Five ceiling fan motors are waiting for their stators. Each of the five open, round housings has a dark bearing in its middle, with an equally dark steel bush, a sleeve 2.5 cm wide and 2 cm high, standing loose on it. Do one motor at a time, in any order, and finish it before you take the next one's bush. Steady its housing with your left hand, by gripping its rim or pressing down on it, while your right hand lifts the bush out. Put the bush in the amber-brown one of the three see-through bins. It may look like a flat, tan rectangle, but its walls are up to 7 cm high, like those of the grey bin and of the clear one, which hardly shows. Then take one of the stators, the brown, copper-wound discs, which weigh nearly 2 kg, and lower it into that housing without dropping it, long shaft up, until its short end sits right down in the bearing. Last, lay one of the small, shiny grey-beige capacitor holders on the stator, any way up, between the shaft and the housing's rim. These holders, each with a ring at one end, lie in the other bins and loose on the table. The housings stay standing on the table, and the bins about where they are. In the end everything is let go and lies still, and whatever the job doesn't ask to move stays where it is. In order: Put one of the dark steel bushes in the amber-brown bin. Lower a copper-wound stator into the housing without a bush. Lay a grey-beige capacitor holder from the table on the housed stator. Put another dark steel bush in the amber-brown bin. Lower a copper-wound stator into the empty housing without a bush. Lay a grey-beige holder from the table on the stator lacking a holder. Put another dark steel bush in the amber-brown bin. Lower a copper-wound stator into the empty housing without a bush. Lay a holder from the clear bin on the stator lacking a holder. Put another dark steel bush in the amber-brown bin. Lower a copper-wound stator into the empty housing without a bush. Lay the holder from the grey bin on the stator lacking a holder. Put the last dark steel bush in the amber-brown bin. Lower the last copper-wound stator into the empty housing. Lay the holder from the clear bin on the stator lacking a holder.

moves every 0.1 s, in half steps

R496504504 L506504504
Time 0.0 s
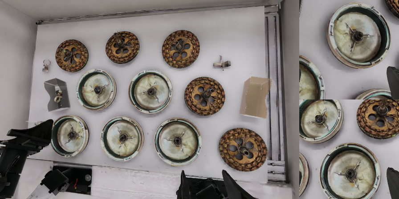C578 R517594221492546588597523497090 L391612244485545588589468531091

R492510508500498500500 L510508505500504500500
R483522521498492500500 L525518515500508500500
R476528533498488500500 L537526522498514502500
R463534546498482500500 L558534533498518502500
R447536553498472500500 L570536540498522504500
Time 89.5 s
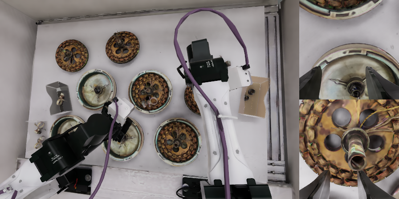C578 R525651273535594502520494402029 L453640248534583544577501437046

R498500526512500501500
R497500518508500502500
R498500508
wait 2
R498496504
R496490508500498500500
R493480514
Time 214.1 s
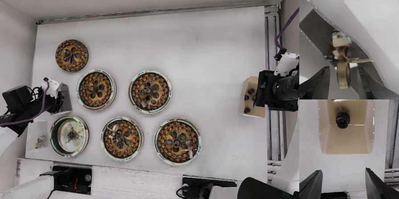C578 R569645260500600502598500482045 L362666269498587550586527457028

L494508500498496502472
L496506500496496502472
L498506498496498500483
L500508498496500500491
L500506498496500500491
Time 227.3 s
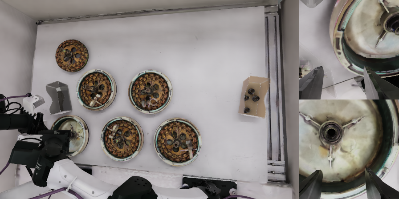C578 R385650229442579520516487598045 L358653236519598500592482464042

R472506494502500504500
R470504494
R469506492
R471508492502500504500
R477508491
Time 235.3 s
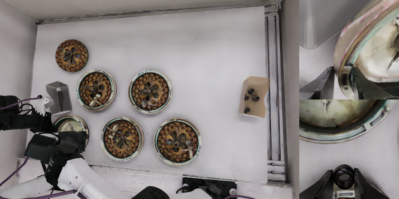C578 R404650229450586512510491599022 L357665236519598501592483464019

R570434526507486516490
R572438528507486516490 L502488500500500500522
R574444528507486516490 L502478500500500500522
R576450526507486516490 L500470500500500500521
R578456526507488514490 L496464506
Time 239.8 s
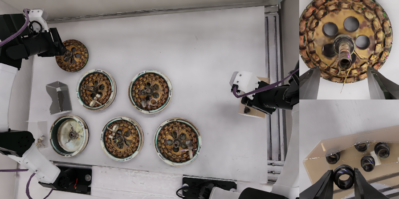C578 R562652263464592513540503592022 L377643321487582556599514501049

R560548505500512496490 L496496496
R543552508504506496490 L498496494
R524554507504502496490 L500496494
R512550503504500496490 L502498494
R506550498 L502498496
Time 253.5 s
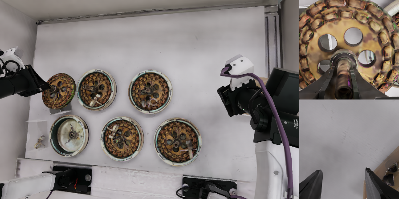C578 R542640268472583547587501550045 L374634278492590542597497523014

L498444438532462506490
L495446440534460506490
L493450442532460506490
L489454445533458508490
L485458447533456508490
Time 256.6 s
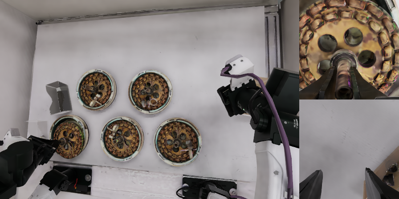C578 R542640268472583547587501550045 L379643223469584544567487573014

L466476534515488523490
L466472534517488523490
L468470532519490521490
L468470530519490521490
L467472526517490519490
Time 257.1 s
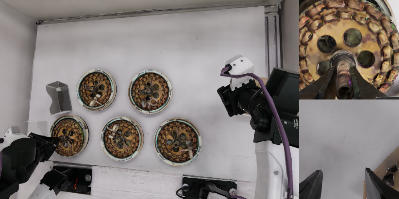C578 R542640268472583547587501550045 L379643226465582545567488573014

L473476514513492515490
L480484497503496510490
L487492487496498506490
L491494484494500504490
L493496486494500504490
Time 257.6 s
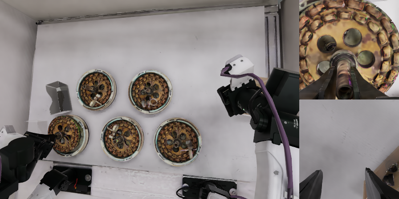C578 R542640268472583547587501550045 L376641229459577549565487575014

L493498488
L496500492
L496500496
hold
hold
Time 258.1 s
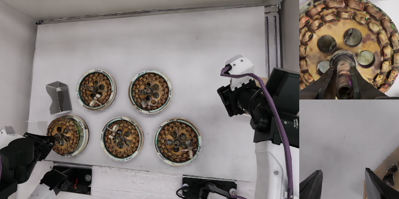C578 R542640268472583547587501550045 L375641228458578547565490575014

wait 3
L500502500
L500506500500500504490
L500510498
L500514496498500506490
L500520494494500504490
L500526492492500504490
L497532488490500507490
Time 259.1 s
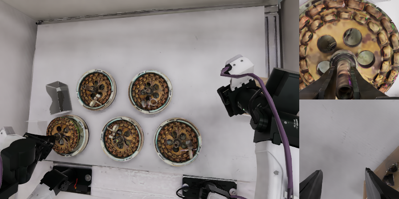C578 R542640268471583547587501550045 L376640228457576549565489575014

L497536486488502507490
L495540484486502507490
L493542482486502507490
L493544482486502507490
L493544482486502507490
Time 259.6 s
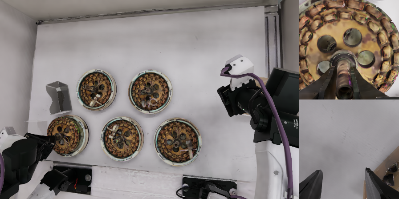C578 R542640268471583547587501550045 L376640228458576549566489575014

L493540484486500507490
L495536486488500507490
L495534486488500507490
L495532486488502507490
L495524490490502505490
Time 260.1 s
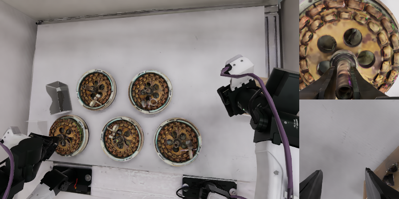C578 R542640268471583547587501550045 L376645226456577545566494575014

L496512494
hold
L498502496
L498502494
L498502494
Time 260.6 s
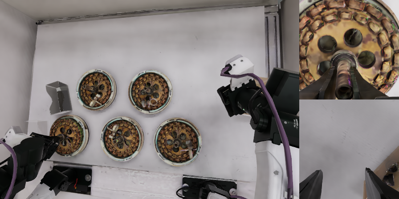C578 R542640268471583547587501550045 L376645227456577546566494575014

L500502494
L500502494
L500502494
L498502494
L498502494
L500502496
hold
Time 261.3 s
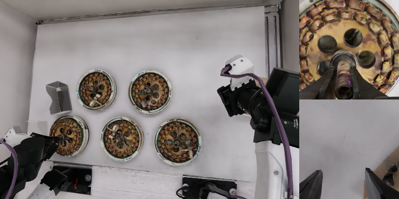C578 R542640268471583547587501550045 L375645226456577545567495574014

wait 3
L500504498
L500506498496498500490
L500510498492500502490
L502516498490500505490
L502518498486500505490
L502520496486500505490
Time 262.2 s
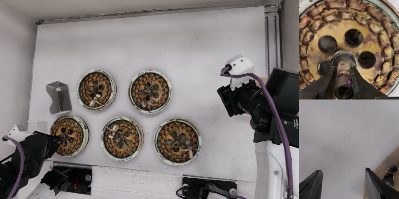C578 R542640268471583547587501550045 L376647227454578542567499574014

L500520494488500505490
L500518492490500503490
L497518488492500502490
L497520488494500500490
L497522488494500500490
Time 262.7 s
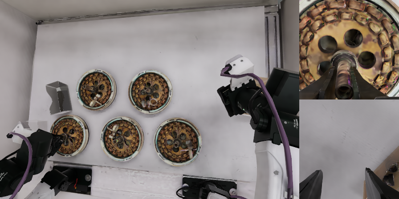C578 R542640268471583547587501550045 L376649227453579540567502574014

L497522486494500500490
L497520486492500500490
L497516484492500500490
L497512484492500500490
L499510486492502500490
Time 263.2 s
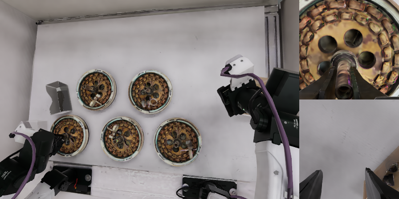C578 R542640268471583547587501550045 L376651227453578540567502574014

L499510486492502500490
L499510486492500500490
L499510486492500500490
L499508486494500500490
L497508486494500500490
L497506486494502500490
L497506486494502500490
L497504486494502500490
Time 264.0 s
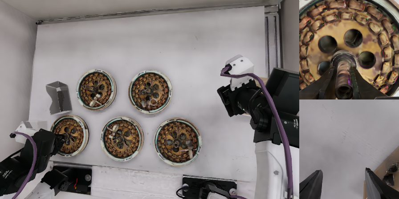C578 R542640268471583547587501550045 L376652227453578540566502575014

L497504486494502500490
L497504486494502500490
L497504488494502500490
L499504490
L499504490494502500490
L499502490494502500490
L499502490
L499502490
L499502490
L499502490
L499502490
L500502492
L498502492
L500502492496502500533
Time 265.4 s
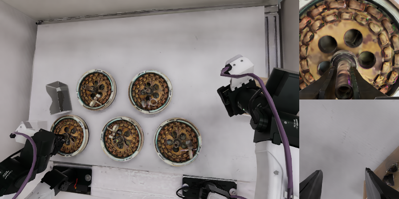C578 R542640268471583547587501550045 L376652227453578540566502575015

L500502492496502500533
L502502494496502500530
L511508511
L515512519504496494500
L515512519506496494500
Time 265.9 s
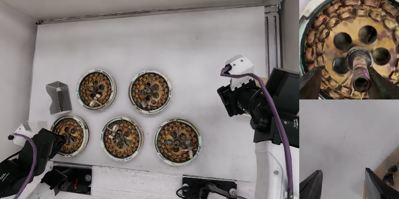C578 R542640268471583547587501550045 L373651224450579537567509573046

L513508517506496494500
L513504515508498492500
L511504511506498494500
L508504508504498494500
L506504502
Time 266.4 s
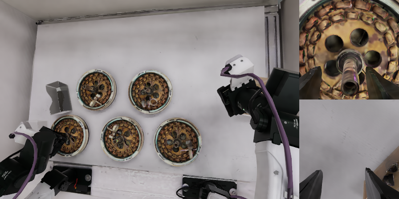C578 R542640268471583547587501550045 L375651226451578539567505574046

L504506498
L502506496
L502504494
L500504494
L500500494
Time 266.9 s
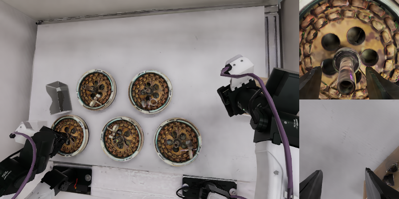C578 R542640268471583547587501550045 L375651227453579539567503575046

L498494496
L496480496
L496466496500500502500
L490450501508490502500
L486442505518482503500
L474446507526470502500
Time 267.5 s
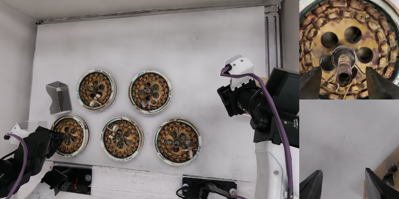C578 R542640268471583547587501550045 L376647227453579539565501576046

L464448508532464506500
L455452513536458506500
L449452517539454508500
L443456521538450506500
L439458522538448506500
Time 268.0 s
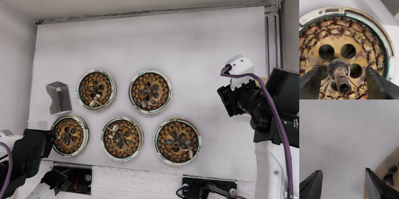C578 R542640268471583547587501550045 L371643229444572540544485589046

L435462522534446504495
L435464524532446504495
L433468524528444502490
L433472522524444501493
L435476514516444499491
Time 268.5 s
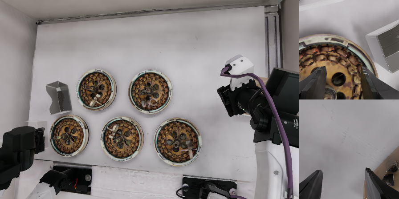C578 R542640268471583547587501550045 L361641231434570527512474596035

L434480508510444497495
L440482499502448494495
L443490487493450490500
L453494477487452485500
L458498468483454481500
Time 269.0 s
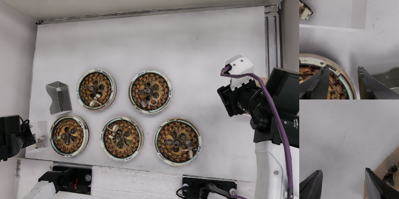C578 R542640268471583547587501550045 L350640232432573504478474594030

L466500464479456477500
L470502458475458475500
L475502455472460474500
L479504453470462474500
L483504453468462472500
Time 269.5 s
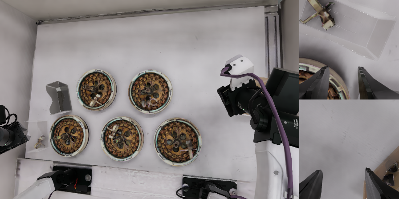C578 R542640268471583547587501550045 L343642228445581477450490586030

L485504451466462470500
L487506449468462472500
L487506447470464472500
L493510448477470479500
L495512456483478485500
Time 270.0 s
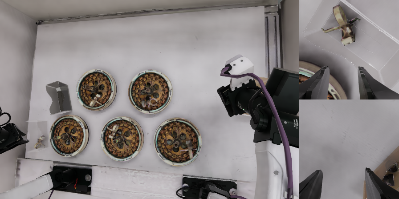C578 R542640268471583547587501550045 L338645223465582456432510573030

L500512464487484491500
L502508468490490493500
L502512470490492493500
L504516472490494493500
L502520474492494494500
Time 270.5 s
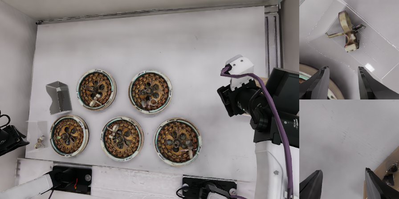C578 R542640268471583547587501550045 L337647220469582453428512569030

L503520478492496494500
L501518478492496494500
L501516480494496496500
L503512480492496496500
L505508482492498496500
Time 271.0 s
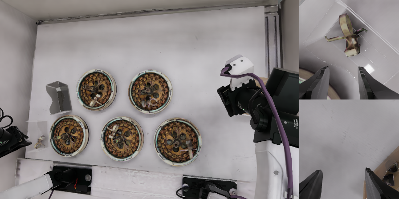C578 R542640268471583547587501550045 L337650220470582452427513567030

L505502484492498496500
L505502482492498494500
L505502482492498494500
L505500482492498494500
L505500482494500496500
L505500484494500496500
L505498486494500496500
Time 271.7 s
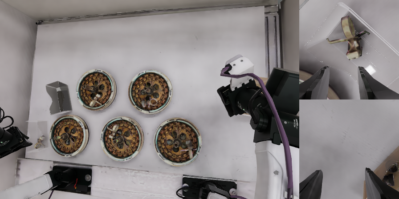C578 R542640268471583547587501550045 L337651219471582451427514566030

L503496490
L504496494
hold
hold
hold
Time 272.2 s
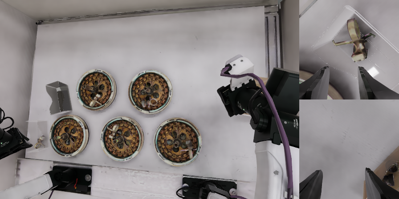C578 R542640268471583547587501550045 L338650217472581449427517566030

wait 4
L496504500504498502500
L492510496506496502500
L488518493516484503500
L483526491526474504500
L482530497535466508500
L482530505541462512500
